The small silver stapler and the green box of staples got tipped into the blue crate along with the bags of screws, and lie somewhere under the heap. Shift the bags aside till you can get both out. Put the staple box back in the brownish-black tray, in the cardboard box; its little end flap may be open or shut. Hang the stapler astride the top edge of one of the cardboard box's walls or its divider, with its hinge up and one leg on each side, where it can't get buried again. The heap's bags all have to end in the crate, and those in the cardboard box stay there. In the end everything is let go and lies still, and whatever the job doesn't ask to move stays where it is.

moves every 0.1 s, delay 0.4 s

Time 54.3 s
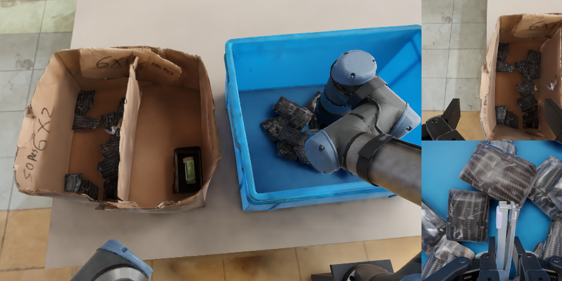C568 R588698338516599500502499400019 L409606309494588548600503508088

R505487501
R502493501
R500498501
R500499502
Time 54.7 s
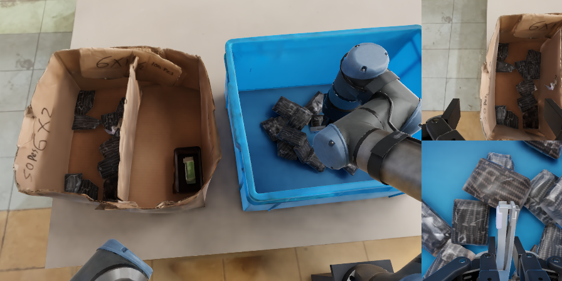C568 R591692338516599500502499400019 L409606309494588548600503508088

hold
hold
hold
hold
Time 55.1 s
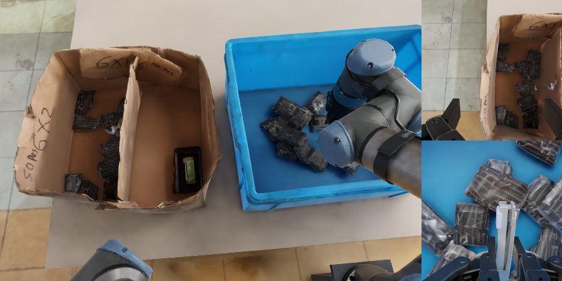C568 R592690338516599500502499400019 L409606309494588548600503508088

R502502503501504501490
R510506511503514505490
R521512523505528510490
R534516532507540514490
R543517537508547516490
R550515537508549517490
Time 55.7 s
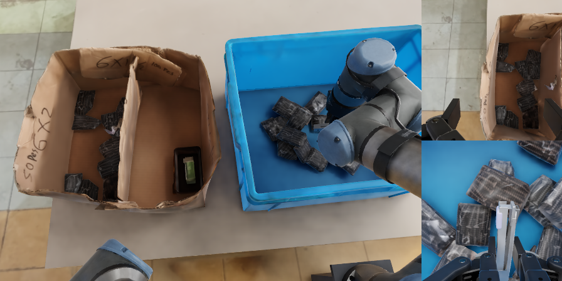C568 R593690340514599501497501400019 L409606309494588548600503508088

R552513534508545517490
R547510526506537514490
R532506516504524509490
R515503506501511504490
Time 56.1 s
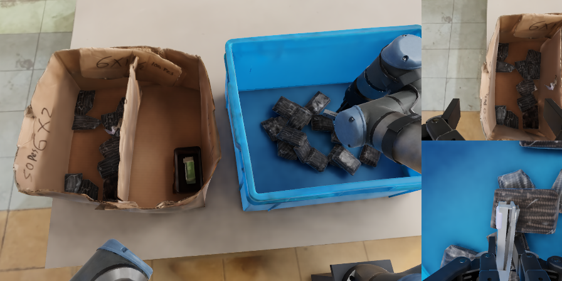C568 R605695351499600506452505412019 L409606309494588548600503508088

R503501501501503501490
hold
hold
hold
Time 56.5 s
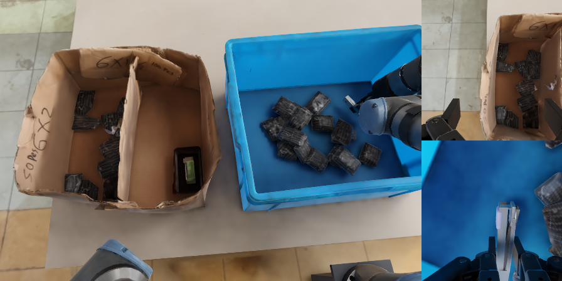C568 R620698359489598516420500440019 L409606309494588548600503508088

hold
R500504499
R500506500
R500508500
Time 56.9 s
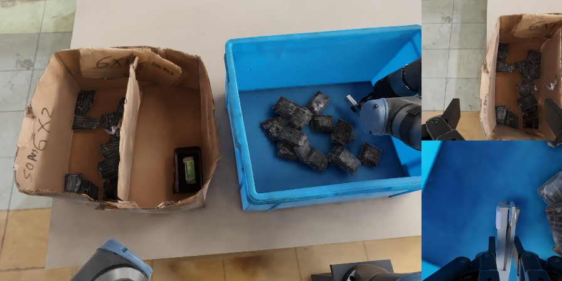C568 R620699359488598517419501441019 L409606309494588548600503508088

R500508500
R500508499
R500507500
R500506500
R500506500
R500506499
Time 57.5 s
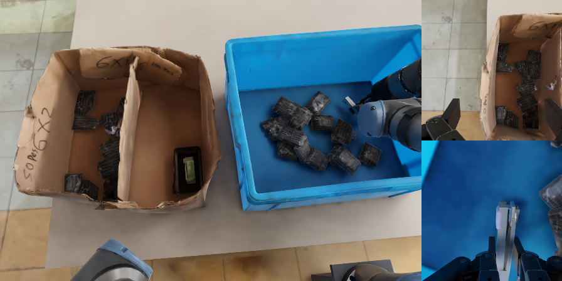C568 R620701360488598517419501441019 L409606309494588548600503508088

R500505499
R500504500
R500503500
R500503500
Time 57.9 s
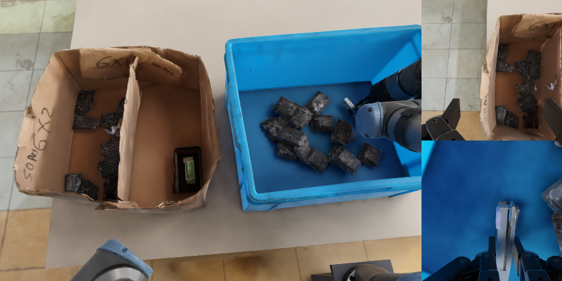C568 R620703360488598517419501441019 L409606309494588548600503508088

R500503500
R500504500
R500504500
R500504499
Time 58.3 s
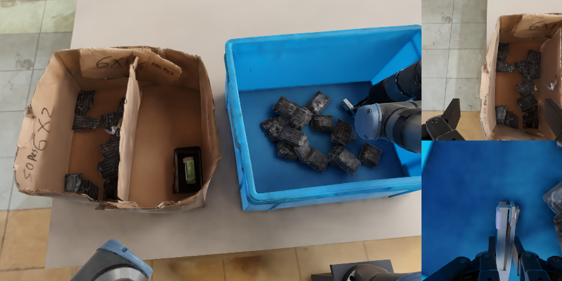C568 R620704359488598517419501441019 L409606309494588548600503508088

R500504499
R500503499
R500502500499500500519
R500502500500500500519
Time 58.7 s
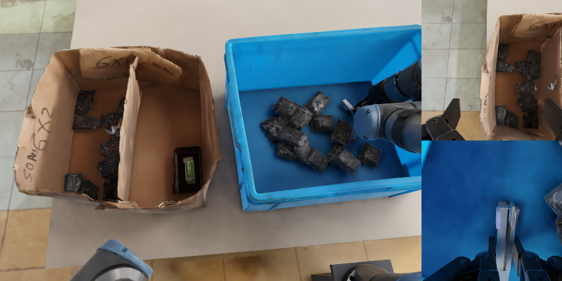C568 R620705360488598517419501441019 L409606309494588548600503508088

R500500500500500500519
R500498501500500501511
R500498500
R500498501
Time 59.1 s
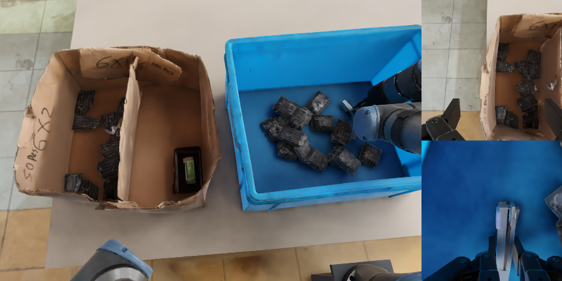C568 R620706359488598517419500441023 L409606309494588548600503508088

hold
hold
R498500503498501498500
R496500507496503497500
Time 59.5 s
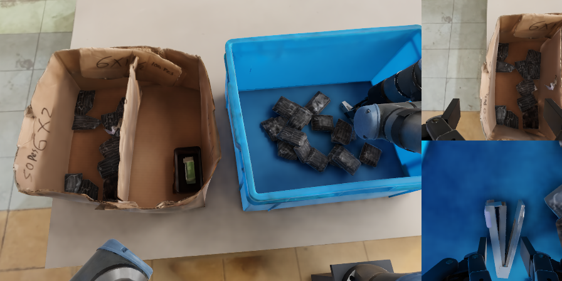C568 R620705359488598516419499441038 L409606309494588548600503508088

R493501510495505496500
R493502509494505497500
R493503508494504496500
R493502509494504496500
R493503509495505496500
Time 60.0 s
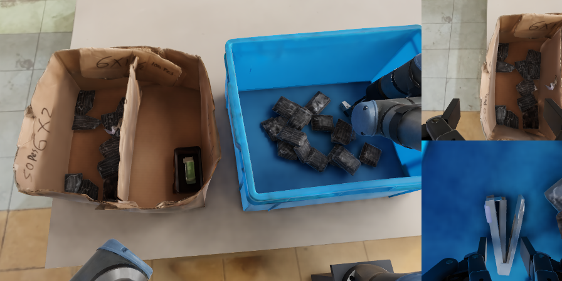C568 R619705361491599513417500444038 L409606309494588548600503508088

R493502509494505497500
R493503509494505497500
R493502509494504497500
R495502505496503498462
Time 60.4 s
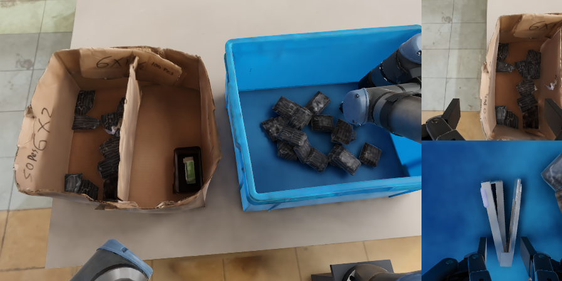C568 R617706365496600506414500448038 L409606309494588548600503508088

R498501502498501499462
R500501500500500499464
R500501500500500500479
R499501500500500500486
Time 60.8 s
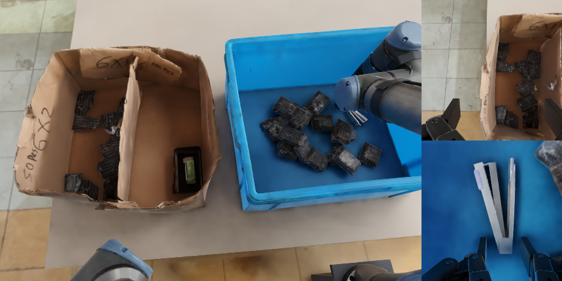C568 R615706367499600501412500453037 L409606309494588548600503508088

R500501499500500500486
R500501500500500500486
hold
hold
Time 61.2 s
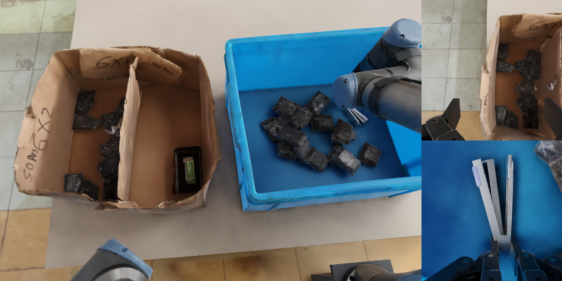C568 R614706368500600500412500453015 L409606309494588548600503508088

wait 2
R500495499
R500489499
R500483500
R500481502
R500481501
R500481501
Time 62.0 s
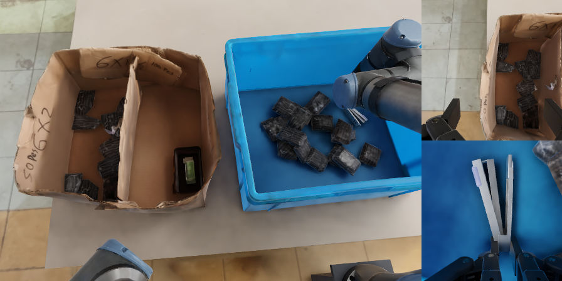C568 R614706367500600500412500453014 L409606309494588548600503508088

R500483501
R500489501
R500495501
R500498501
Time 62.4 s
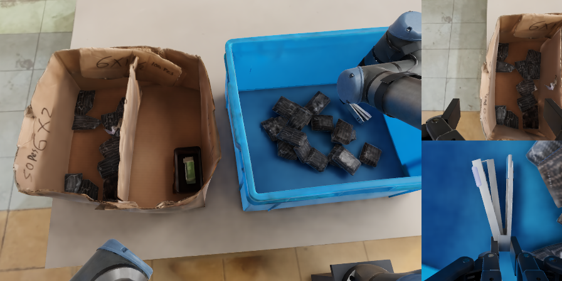C568 R614700367500600499412500453014 L409606309494588548600503508088

R500498501
hold
hold
R496496502
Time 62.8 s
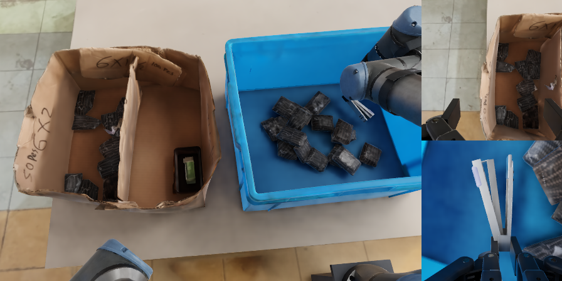C568 R614697367500600499412500453014 L409606309494588548600503508088

R485489505500501498490
R467479509501502496490
R448467512502504494490
R432456511503505493490
R420446508504505492490
R411439501506505491490
R406433493508506492490
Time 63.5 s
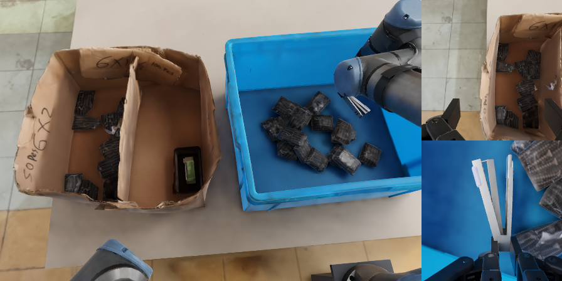C568 R607692369503600500411503455014 L409606309494588548600503508088

R404429484510506493490
R407427476511506495490
R413429469512505496490
R423432464512505497490
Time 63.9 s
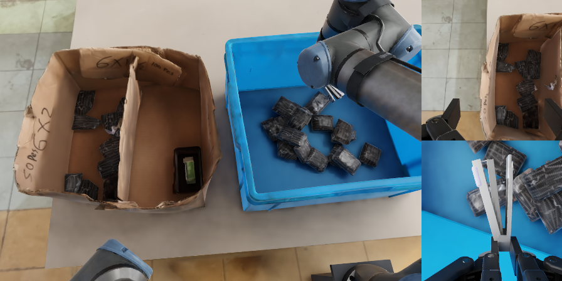C568 R579673372513599505409514461014 L409606309494588548600503508088

R435439463511504498490
R448448466510503500490
R462460473507502500490
R477475482505501500490
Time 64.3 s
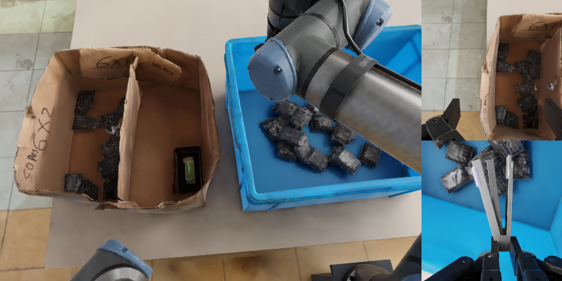C568 R546647363521596517408525470014 L409606309494588548600503508088

R490489492
R497498498
hold
hold
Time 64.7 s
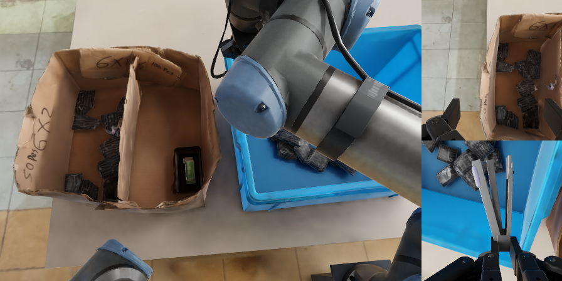C568 R528630352522594527407529477014 L409606309494588548600503508088

hold
R492503503502501501490
R470507513508503502490
R439513524517505505490
R409518529525508508490
R390521525530509513490
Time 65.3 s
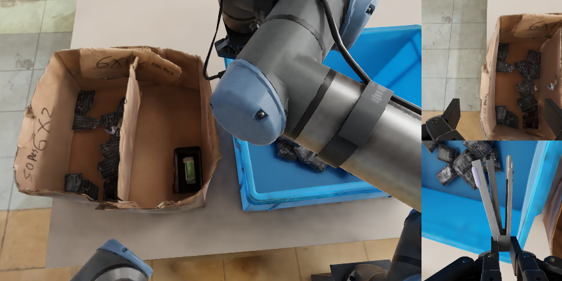C568 R526628351523593528407529478014 L409606309494588548600503508088

R381521515531510517490
R385520503530509520490
R397518492526509521490
R419515487520507518490
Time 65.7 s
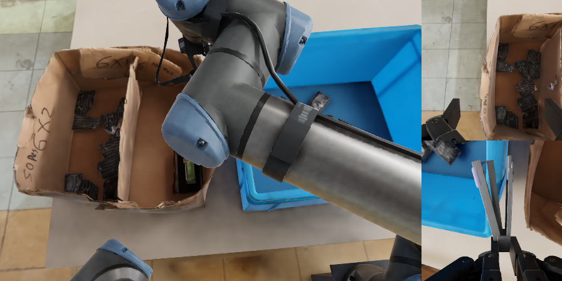C568 R504632359519586547404526491014 L409606309494588548600503508088

R448510488513504513490
R477504494506501506490
R494501498
hold
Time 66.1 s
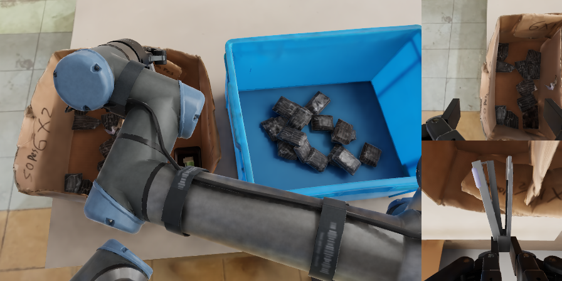C568 R464639361507568573400503508014 L409606309494588548600503508088

hold
hold
hold
R500504500
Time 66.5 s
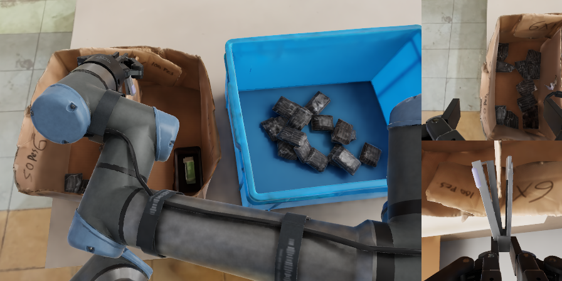C568 R455641359504562579401494510014 L409606309494588548600503508088

R501506500
R501508500
R501508500
R500509500
R500511500
R500512500
R500512500
R500512500
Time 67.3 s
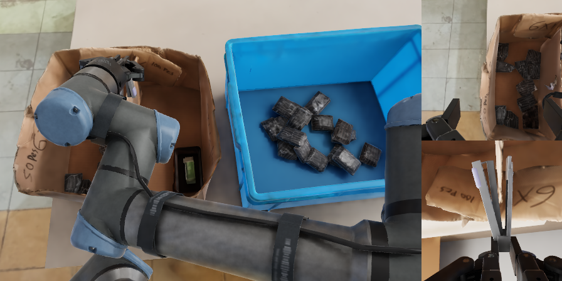C568 R455643359504562579401494509014 L409606309494588548600503508088

R500513500
R500513500
R500511500
R500510500
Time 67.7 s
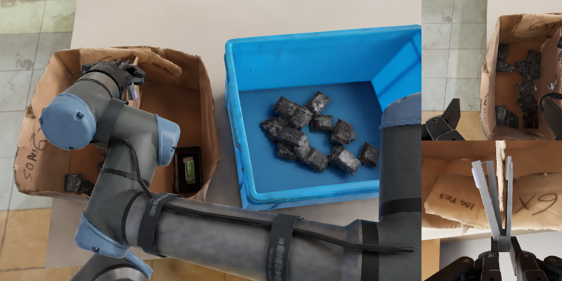C568 R455647359504562579401494509014 L409606309494588548600503508088

R501509500
R501509500
R501508500
R500507500
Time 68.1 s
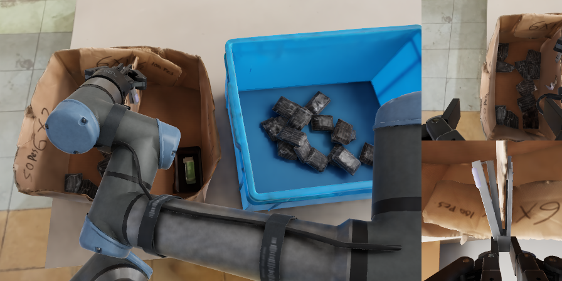C568 R455651359504562579401494509014 L409606309494588548600503508088

R500506500
R500506500
R500506500
R500505500
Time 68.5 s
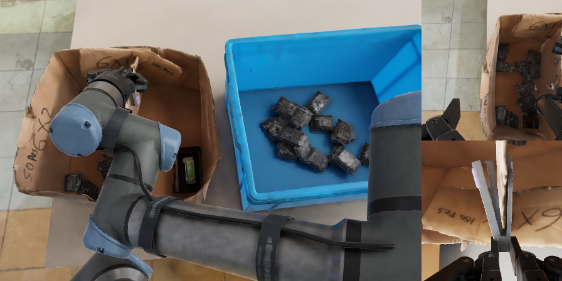C568 R455654359504562579401494509014 L409606309494588548600503508088

R500504500
R501504500
R501504500
R501504500
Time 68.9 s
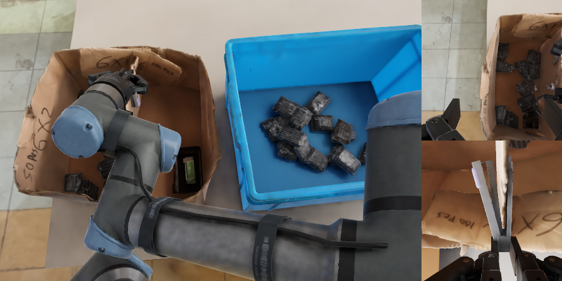C568 R455656359504562579401494509014 L409606309494588548600503508088

R500504500
R500504500
R500503500
R500503500
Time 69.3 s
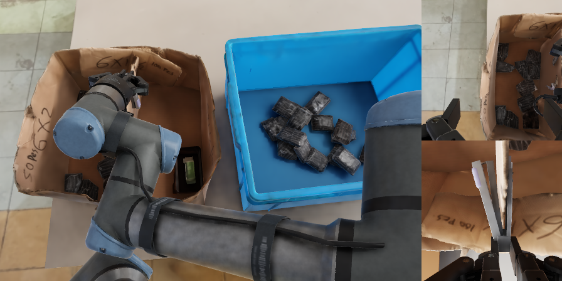C568 R455657359504562579401494509014 L409606309494588548600503508088

R500503500
R501504500
R501504500
R501504500
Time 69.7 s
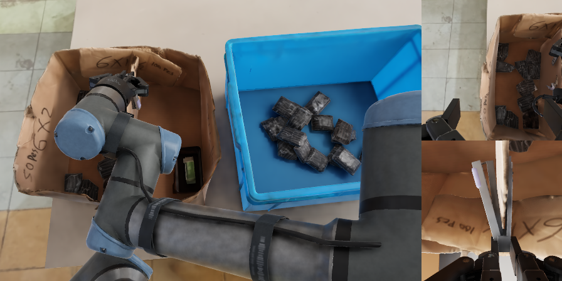C568 R455658359504562579401494509014 L409606309494588548600503508088

R500502500
hold
hold
hold
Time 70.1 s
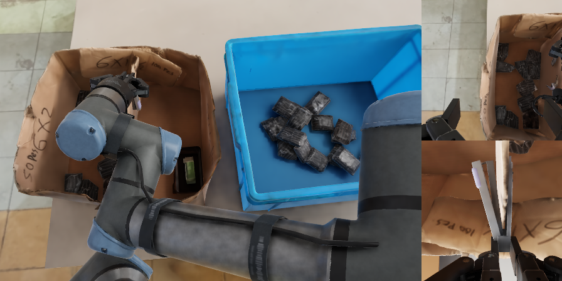C568 R455659359504562579401494509014 L409606309494588548600503508088

R500500500500501500531
R500500500500501500531
R500499500500501500531
R500498500500500500520
R499492498500500500521
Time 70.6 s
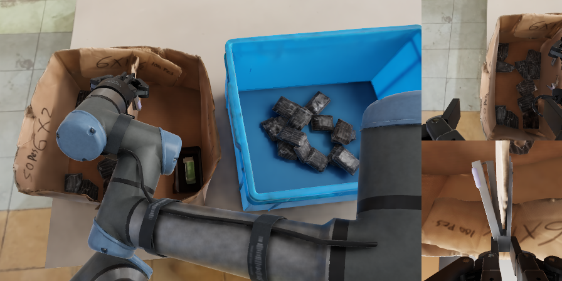C568 R455659359504562579401494510014 L409606309494588548600503508088

R499487496500500500512
R499482494500500501513
R500482494
R500486495
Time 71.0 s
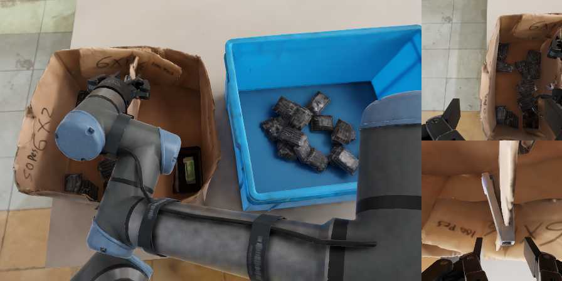C568 R455659359505562578401494510045 L409606309494588548600503508088

R500486495500500500512
R500485495500500500512
R499482494500500500511
R499482494
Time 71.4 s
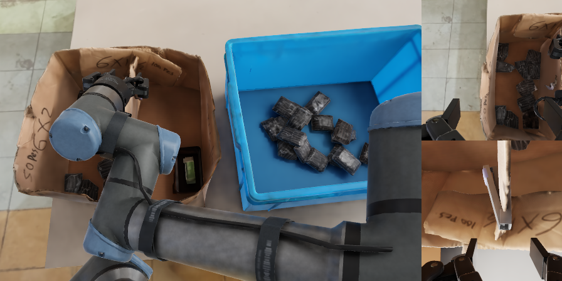C568 R455654357504562578401494510057 L409606309494588548600503508088

R499486496
R500491498
R500497499
R500498499
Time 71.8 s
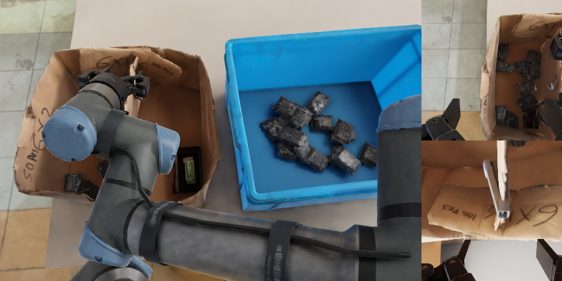C568 R455650355504562578401494510070 L409606309494588548600503508088

hold
hold
hold
hold
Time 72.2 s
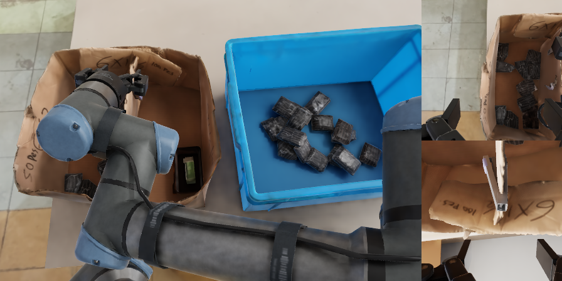C568 R455647354504562578401494510070 L409606309494588548600503508088

hold
hold
hold
hold
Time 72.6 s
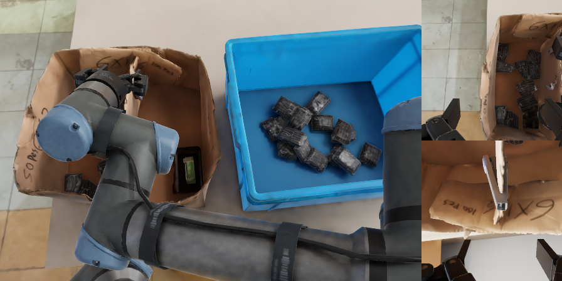C568 R455647354504562578401494510070 L409606309494588548600503508088

hold
hold
hold
hold
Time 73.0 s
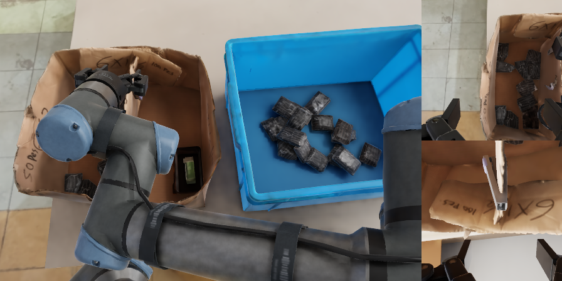C568 R455647354504562578401494510070 L409606309494588548600503508088

hold
hold
hold
hold
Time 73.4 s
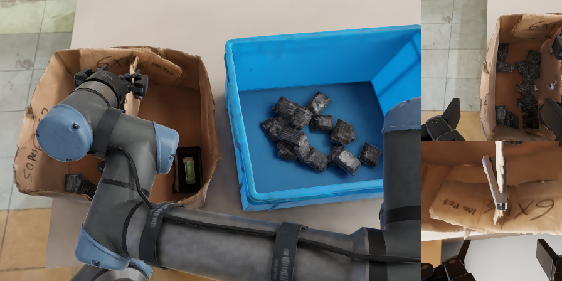C568 R455647354504562578401494510070 L409606309494588548600503508088

done
